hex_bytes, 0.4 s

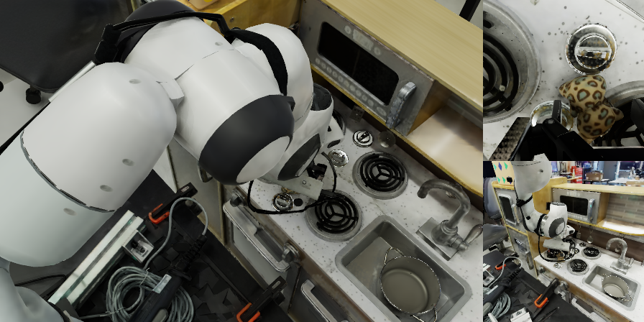R 115 985 583, -3 100 9, -92 -6 38, 68. Camera 1084, 0 84 54, 100 0 0

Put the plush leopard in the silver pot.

8028037F07F2809808AA9
